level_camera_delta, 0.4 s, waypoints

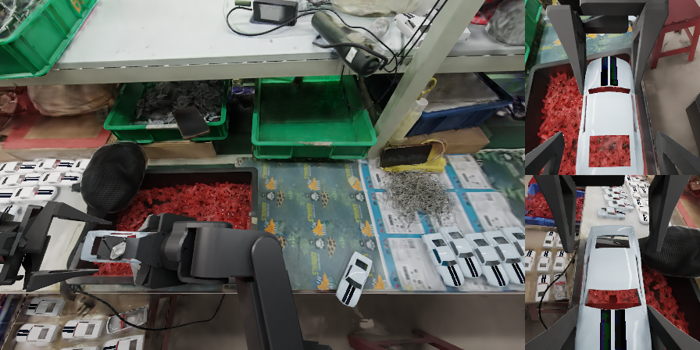R -221 375 86, -88 46 14, 5 -21 98, 51. L -285 354 85, 77 63 9, -6 21 -98, 72. Camera 634, -3 85 52, 100 4 0

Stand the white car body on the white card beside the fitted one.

R503500501500501498487 L512510504500499499502
